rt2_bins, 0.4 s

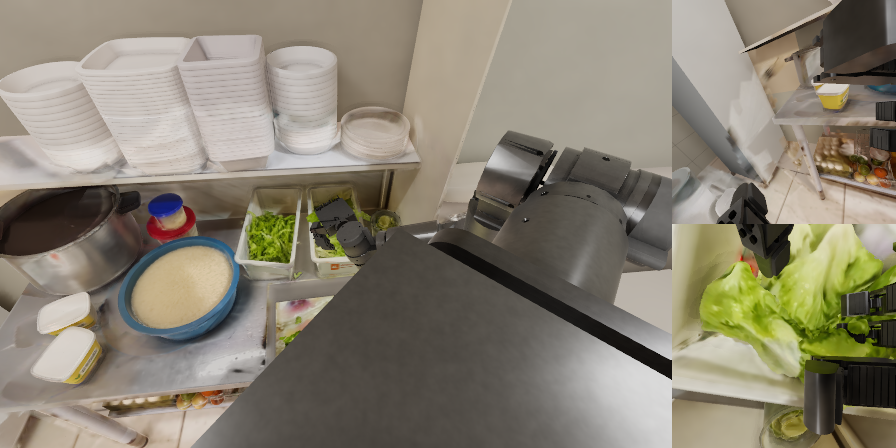R 478 -565 105, -7 -4 -100, -53 85 1, 66, tips -59 -53 144, -77 -130 143, -50 -143 139, -5 -90 64. L 437 390 193, 80 33 -50, 32 -94 -11, 129, tips -62 47 147, -95 192 126, -74 219 119, -11 105 32. Base. Head -48 48. Camera 36 -44 893, 43 -53 -73, -77 -64 1

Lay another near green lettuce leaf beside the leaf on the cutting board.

0 128 127 126 128 128 128 114 128 128 128 128 128 128 129 129 128 128 128 128 128 128 128 128 128 128 0 128 128 128 128 128 128 128 128 128 128 128 128 128 128 129 128 128
